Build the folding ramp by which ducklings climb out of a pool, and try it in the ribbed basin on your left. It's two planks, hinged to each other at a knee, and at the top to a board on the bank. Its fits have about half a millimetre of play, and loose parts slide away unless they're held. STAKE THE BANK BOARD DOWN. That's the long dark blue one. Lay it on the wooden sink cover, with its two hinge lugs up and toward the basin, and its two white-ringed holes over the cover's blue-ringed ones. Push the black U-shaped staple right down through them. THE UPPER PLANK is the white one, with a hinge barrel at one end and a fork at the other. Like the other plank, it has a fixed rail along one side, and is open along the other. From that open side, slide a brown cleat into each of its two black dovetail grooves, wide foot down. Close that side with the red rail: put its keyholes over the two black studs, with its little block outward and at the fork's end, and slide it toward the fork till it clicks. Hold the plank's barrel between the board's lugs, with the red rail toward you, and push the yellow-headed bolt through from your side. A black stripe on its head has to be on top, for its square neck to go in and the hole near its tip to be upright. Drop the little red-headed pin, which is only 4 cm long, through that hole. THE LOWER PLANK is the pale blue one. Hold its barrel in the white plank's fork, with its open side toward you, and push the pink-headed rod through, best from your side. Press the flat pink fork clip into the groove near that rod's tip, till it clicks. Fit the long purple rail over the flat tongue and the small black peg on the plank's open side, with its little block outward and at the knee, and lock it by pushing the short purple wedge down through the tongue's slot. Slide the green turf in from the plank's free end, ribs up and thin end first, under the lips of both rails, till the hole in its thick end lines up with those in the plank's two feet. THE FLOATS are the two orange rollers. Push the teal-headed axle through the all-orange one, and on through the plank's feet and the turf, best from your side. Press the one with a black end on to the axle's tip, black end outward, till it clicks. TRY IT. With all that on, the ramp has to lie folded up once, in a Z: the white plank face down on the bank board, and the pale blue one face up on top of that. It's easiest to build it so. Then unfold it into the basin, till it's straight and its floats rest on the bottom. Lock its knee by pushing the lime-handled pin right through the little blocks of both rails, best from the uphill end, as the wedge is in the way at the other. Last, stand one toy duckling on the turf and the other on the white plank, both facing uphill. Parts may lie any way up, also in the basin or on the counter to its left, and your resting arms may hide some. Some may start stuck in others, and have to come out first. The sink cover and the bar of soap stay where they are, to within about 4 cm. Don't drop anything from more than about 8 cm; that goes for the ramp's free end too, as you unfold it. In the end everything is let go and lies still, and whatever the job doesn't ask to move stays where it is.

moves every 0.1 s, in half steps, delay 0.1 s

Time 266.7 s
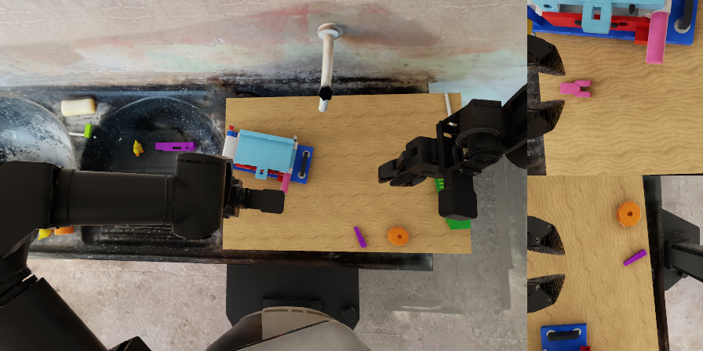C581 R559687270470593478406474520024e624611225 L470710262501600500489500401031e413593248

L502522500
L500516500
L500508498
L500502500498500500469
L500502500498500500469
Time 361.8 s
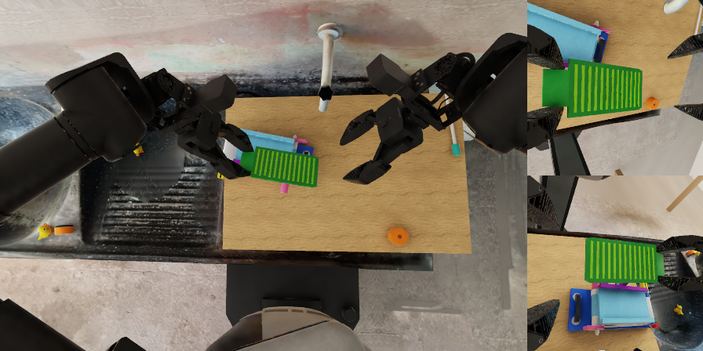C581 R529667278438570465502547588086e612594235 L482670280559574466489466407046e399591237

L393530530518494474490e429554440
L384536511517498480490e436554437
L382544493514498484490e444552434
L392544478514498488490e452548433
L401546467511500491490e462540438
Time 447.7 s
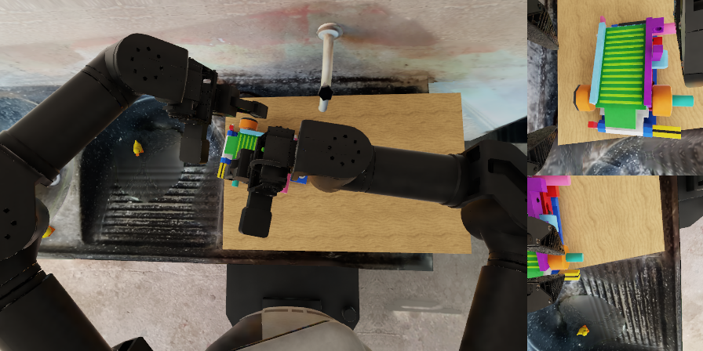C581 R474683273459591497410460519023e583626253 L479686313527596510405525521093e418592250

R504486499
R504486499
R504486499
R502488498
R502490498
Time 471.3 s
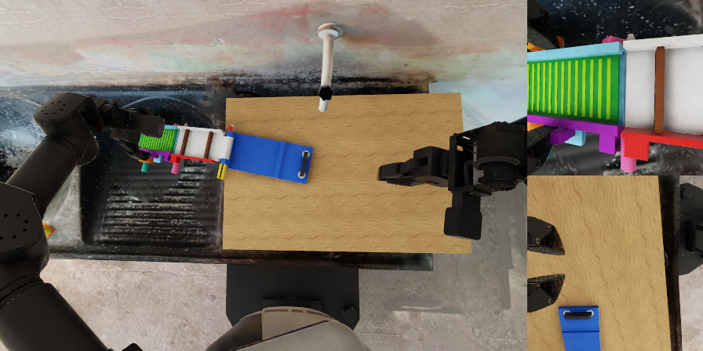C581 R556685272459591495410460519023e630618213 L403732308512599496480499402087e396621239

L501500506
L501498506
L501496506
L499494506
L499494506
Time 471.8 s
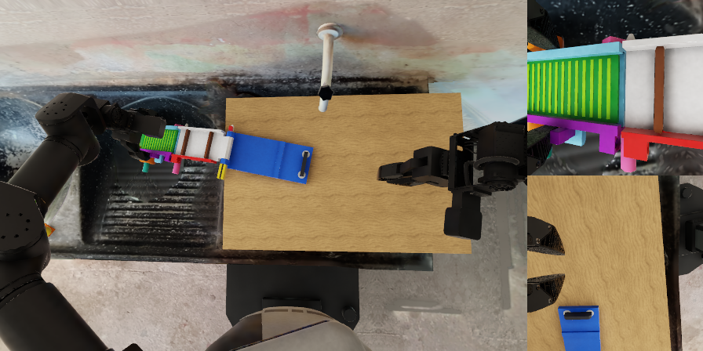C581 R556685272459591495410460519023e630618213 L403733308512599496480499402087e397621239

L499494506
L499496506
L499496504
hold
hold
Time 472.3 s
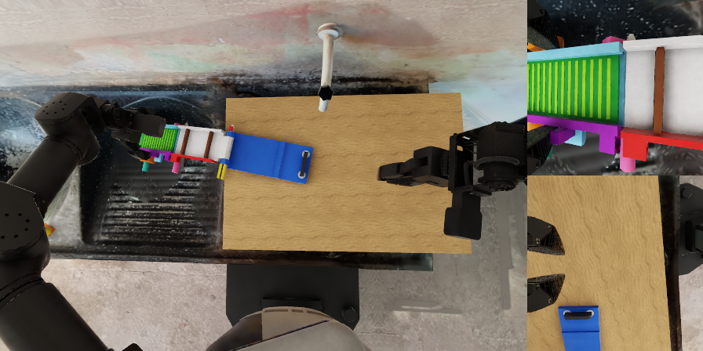C581 R556685272459591495410460519023e630618213 L403732309512599497480499402087e397621239

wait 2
L502502500
L502504500
L502506498
L504506499500500498490
L504506499
L504506501
L504506501
L504506501500500498490
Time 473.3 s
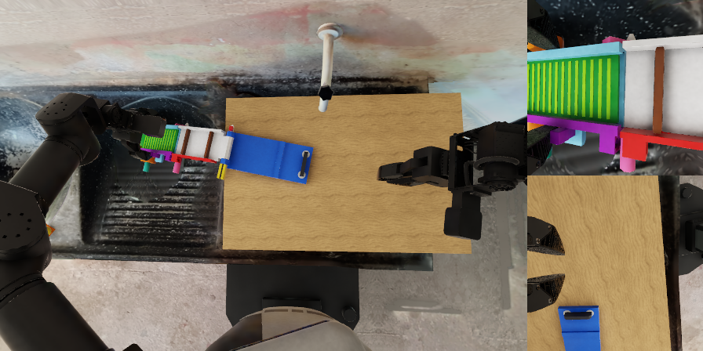C581 R556685272459591495410460519023e630618213 L404733309513599497480500402087e397622239

L504506499
L504506499501500496490
L504506501
L504506501
L506506499498500498490
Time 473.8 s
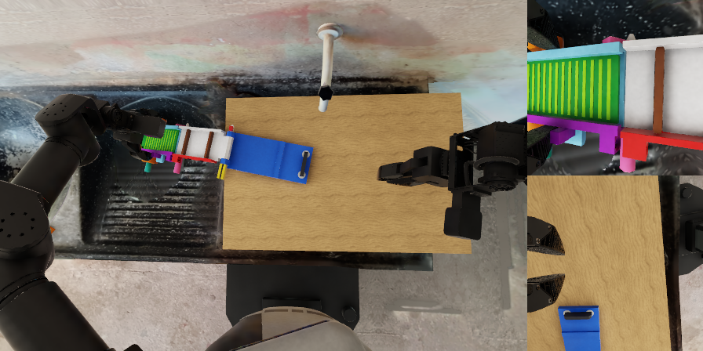C581 R556685272459591495410460519023e630618213 L404734309515599497480500402087e397623239

L504506499
L504506501
L504506501
L500500500
hold
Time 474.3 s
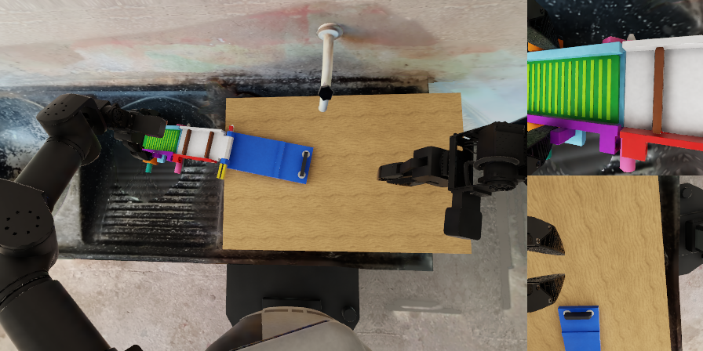C581 R556685272459591495410460519023e630618213 L405735309516599496481499402087e398624239

hold
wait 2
L500502498
L501504496
L501504494
L501504494
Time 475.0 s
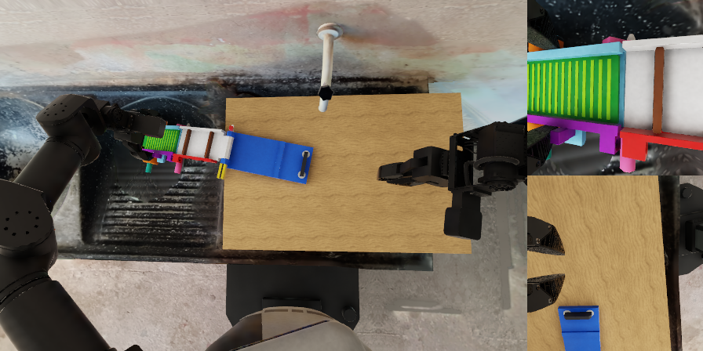C581 R556685272459591495410460519023e630618213 L405735308516599497481500402087e398624239

L501504494
L501504494
L501504494
L501504494
L503504494
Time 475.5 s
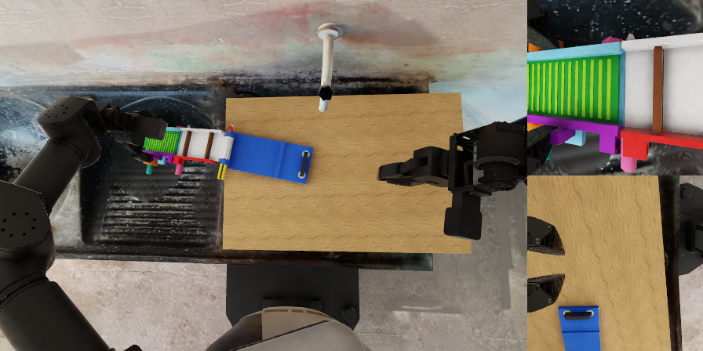C581 R556685272459591495410460519023e630618213 L405736307516599497481500402087e397623239

L503504494500498500490
L503504494
L503504494
L503506494
L503504494
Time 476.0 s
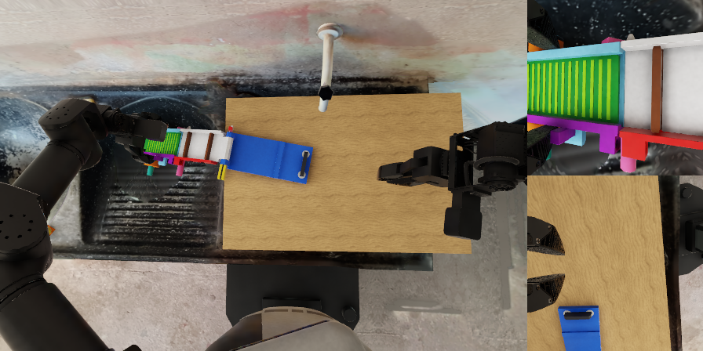C581 R556685272459591495410460519023e630618213 L405737307516599497482500402087e396623238

L503506494500500498490
L503506496
L504506497
L504506499
L504506497498500498490
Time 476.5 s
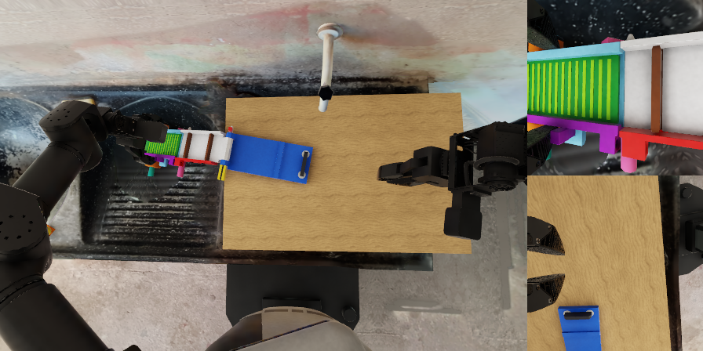C581 R556685272459591495410460519023e630618213 L405737306517599498482501402087e396623238

L504506497
L504506499
L504508499
L504508497
L504506497498500498490
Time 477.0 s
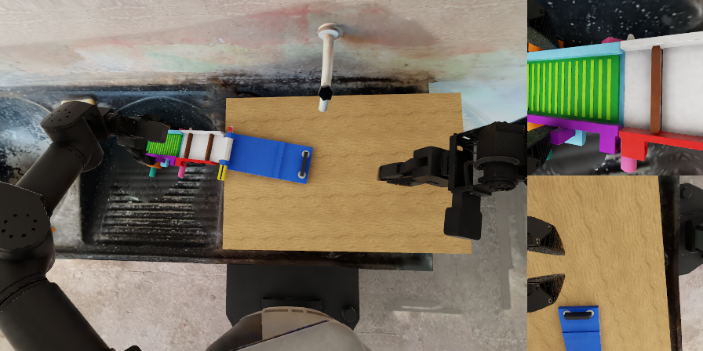C581 R556685272459591495410460519023e630618213 L406738306518598497482500402087e396624238

L504506497
L504508497
L507510495
L500500500
hold
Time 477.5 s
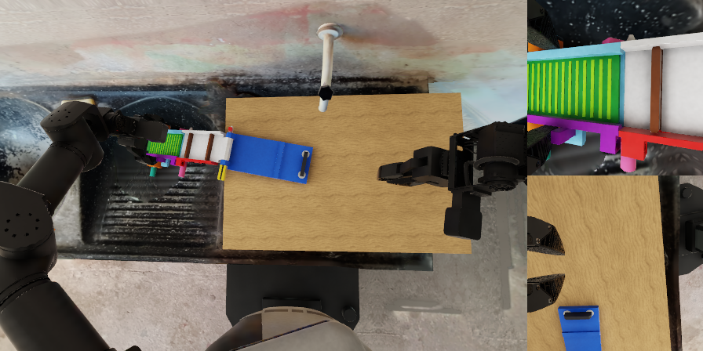C581 R556685272459591495410460519023e630618213 L406739306519598497482500402087e397625238

hold
hold
hold
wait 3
L500502500502500500514
L500502500502500500506
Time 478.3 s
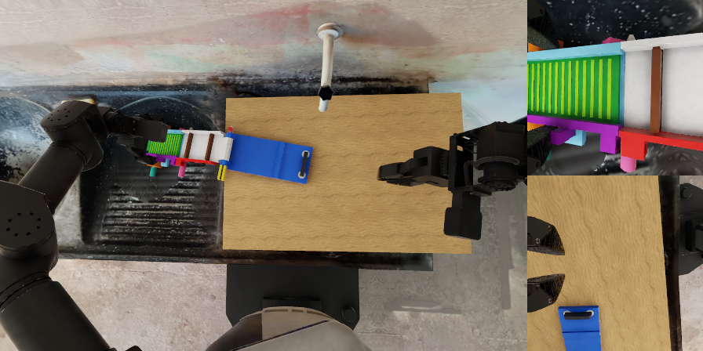C581 R556685272459591495410460519023e630618213 L406739306519598497482500402087e397625238

L500500498500500500505
hold
hold
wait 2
L496472499
L492442501
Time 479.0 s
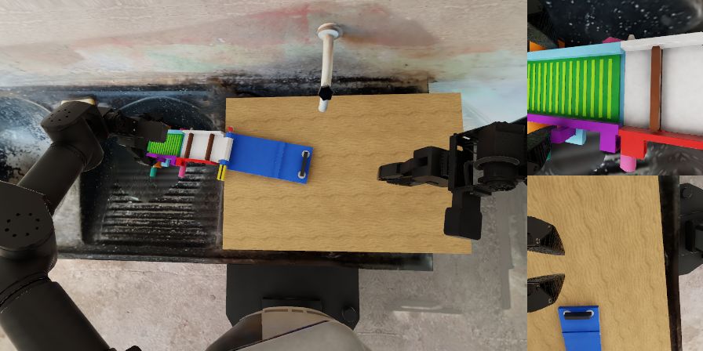C581 R556685272459591495410460519023e630618213 L406738306518598497482500402092e396624238

L493416505500500500463
L497406504500500500463
L501440504502500498468
L500480502502500498484
hold
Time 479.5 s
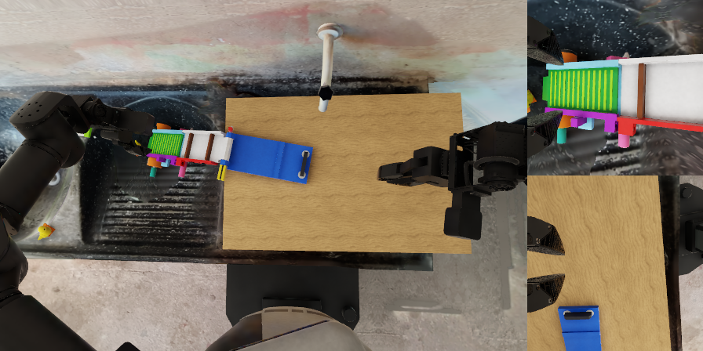C581 R556685272459591495410460519023e630618213 L405721306519598497482500402055e391615234

hold
hold
L474506501498500512500e503496504
L406512508501498538500e512482514
L330496520505496567500e519466523
L284458532511496584500e523458523
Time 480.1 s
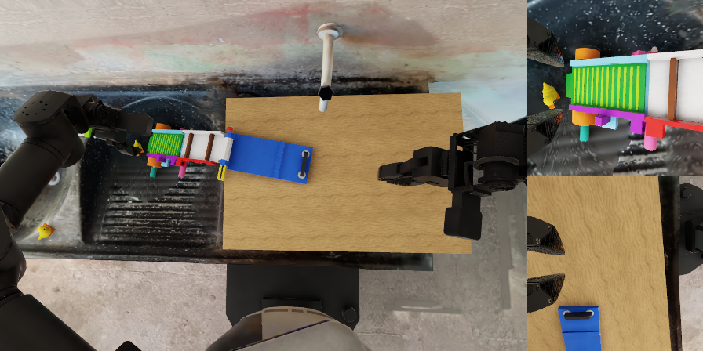C581 R556685272459591495410460519023e630618213 L391723308499600498484498401055e392613235

L295422542514498580500e523458521
L365426533511502554500e516470514
L446462515505502523500e507486505
L490492501
hold
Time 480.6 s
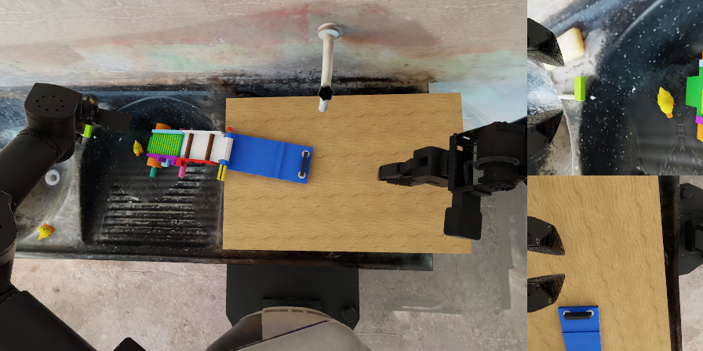C581 R556685272459591495410460519023e630618213 L356710314454588506486499401055e396606238

hold
hold
L500510502
L498522502500498500500
L498530500
L498530502
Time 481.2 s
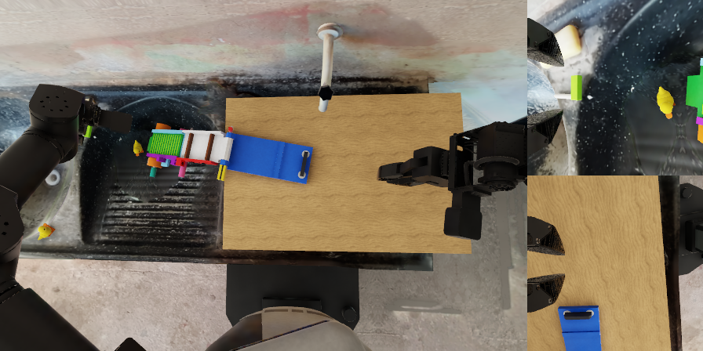C581 R556685272459591495410460519023e630618213 L355714314453588506487499401055e396608239

L496530501
L494528501500498498500
L496520501
L496516503
L495518505
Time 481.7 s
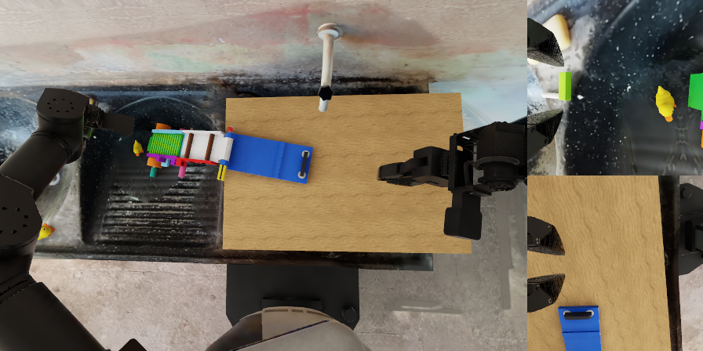C581 R556685272459591495410460519023e630618213 L353720314454588505488499401055e398613241

L498514502
L502506502
L504500503500500500460
L504500503500500500460
L502500502500500500460
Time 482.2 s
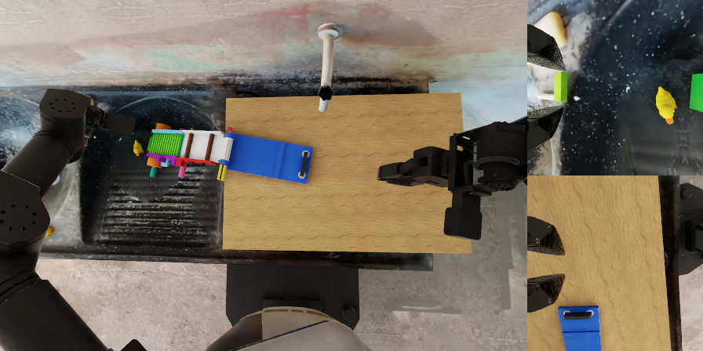C581 R556685272459591495410460519023e630618213 L353721314453588505488499401038e399614241

L502500500500500498463
L502500500500500498463
L500500500500500500463
L500490500
L500478500
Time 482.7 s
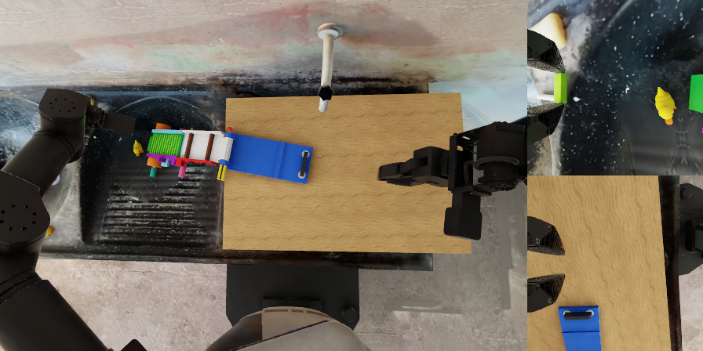C581 R556685272459591495410460519023e630618213 L353721314454589505487499401038e399614241

L496456499
L494440499
L496432501
L498430502
L496458499
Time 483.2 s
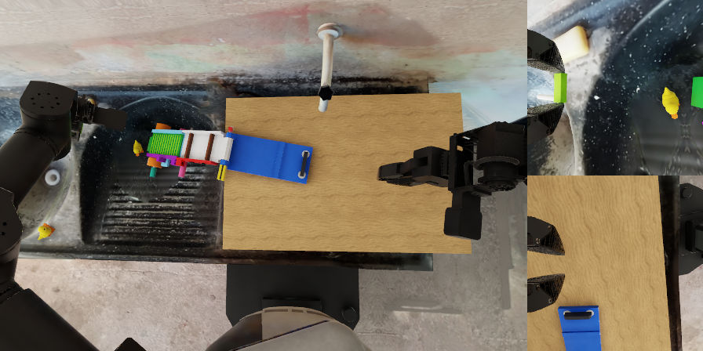C581 R556685272459591495410460519023e630618213 L353709314454589505487499401038e396606239

L496486499
L497502496
L496500497
L496500499
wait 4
L506500503502502498490e500498500
L523506509505504495490e500494500
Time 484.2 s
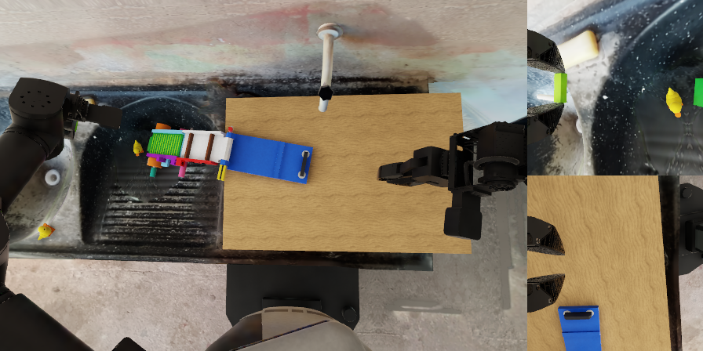C581 R556685272459591495410460519023e630618213 L353705315454589505487499401038e395603237

L548510518508506489490e504490503
L571516526512508485490e508484503
L591516530514510484490e509478505
L606516526517510480490e510474503
L614514519519508478490e512468504
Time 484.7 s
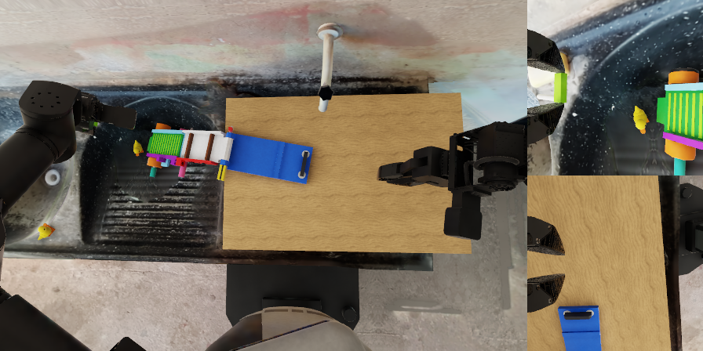C581 R556685272459591495410460519023e630618213 L372710321468593519482514403038e396599238

L616512507517506478490e514464502
L615510497517504478490e514462502
L605506484519502480490e514458498
L593504466516498482490e515456496
L577500452514494486490e515454494
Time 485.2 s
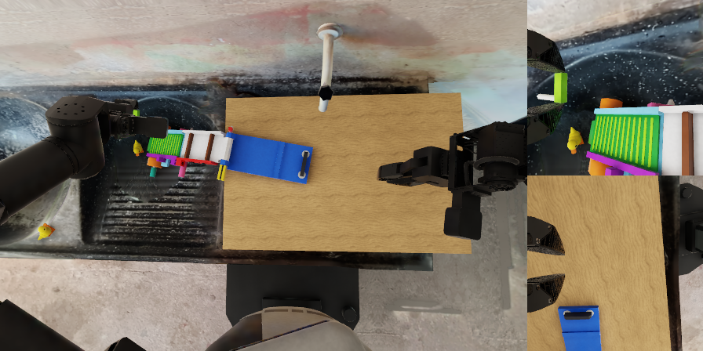C581 R556685272459591495410460519023e630618213 L397712321485592535485533407038e399590237

L558496441513492490490e515454492
L540494429511490493490e515454490
L521490418508486499490e516454488
L506486412508486503490e516456486
L496484411507488507490e514458486
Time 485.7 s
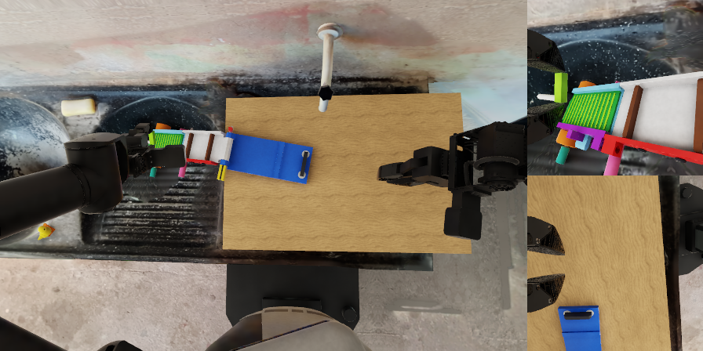C581 R556685272459591495410460519023e630618213 L408710302486588546499546411038e403578235

L482482407505486509490e514462484
L480478409503488510490e512464483
L475476416502488512490e512468483
L477478426503490510490e510472485
L480480439501494508490e508478487
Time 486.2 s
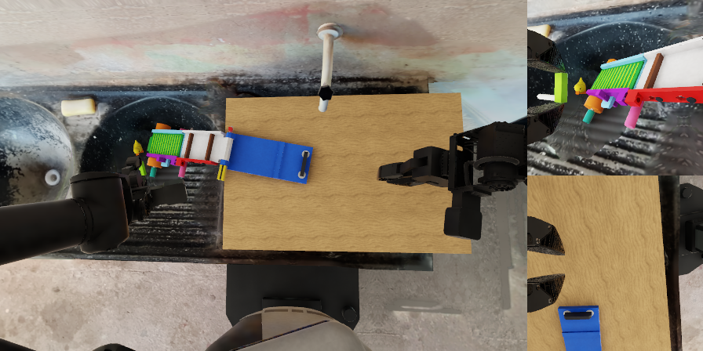C581 R556685272459591495410460519023e630618213 L403705282473584547505550413038e405571231

L484482454499496508490e506482489
L490488472e505490495
L497494490e502494498
hold
hold
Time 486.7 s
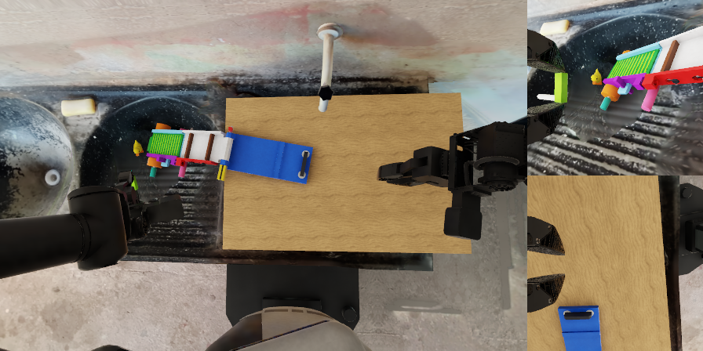C581 R556685272459591495410460519023e630618213 L400703274468583546505550413038e406568229

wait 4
L498500502502498500490e498502500
L489498505504498499490e487506494
L479498507508496499490e470510482
L465496507512492498490e453518472
L459496509514490498490e443524460
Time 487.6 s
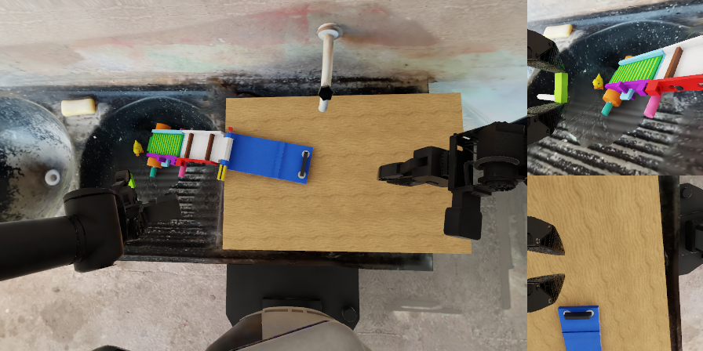C581 R556685272459591495410460519023e630618213 L397702276469581550507555417038e401570225

L451496506518488498490e434534453
L451502504521488495490e429544444
L450510497521486495490e426556436
L452516494523484495490e426572432
L467524492523486493490e431586428
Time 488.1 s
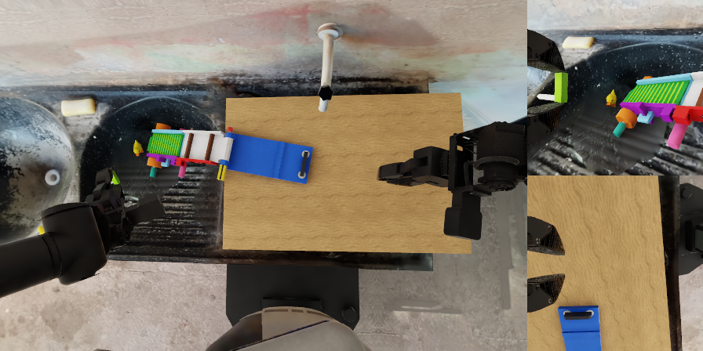C581 R556685272459591495410460519023e630618213 L385702277465570562516570430038e385583212

L479532487523486491490e439598427
L496540487523486491490e451610431
L513546490523488491490e462622436
L535548493524490489490e476630440
L553548495524492487490e491634448
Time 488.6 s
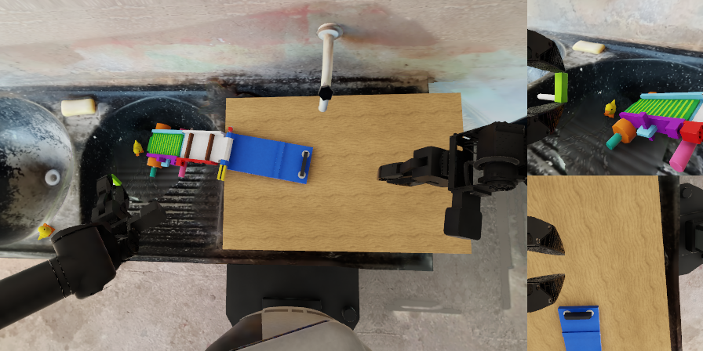C581 R556685272459591495410460519023e630618213 L384709277463558572525581447038e373607197

L572544501524494487490e508634457
L590538508522496487490e522636469
L603528514522498487490e533630478
L611516519524498487490e544622488
L616506521522500487490e553612497
